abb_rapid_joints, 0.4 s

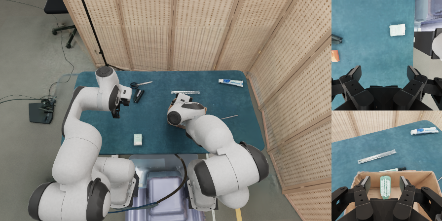R joints -5 -23 24 -160 -77 162 65, 437 -129 228, 67 -23 -71, -33 -94 0, 55. L joints 0 -42 -1 -153 0 112 45, 330 245 315, 1 2 -100, -100 3 -1, 85. Camera -168 -12 1241, 48 0 -88, 3 -100 2
T_ROB_R: MoveAbsJ [-5.4,-23.3,24.3,-160.3,-76.8,162.1,64.6], vmax, fine, tool0;
T_ROB_R: g_MoveTo 54.7;
T_ROB_L: MoveAbsJ [-0.4,-41.5,-0.7,-152.9,0.5,111.7,45.3], vmax, fine, tool0;
T_ROB_L: g_MoveTo 84.9;

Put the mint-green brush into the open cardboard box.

T_ROB_R: MoveAbsJ [-5.5,-22.8,24.3,-160.1,-76.9,162.0,64.7], vmax, fine, tool0;
T_ROB_R: g_MoveTo 54.6;
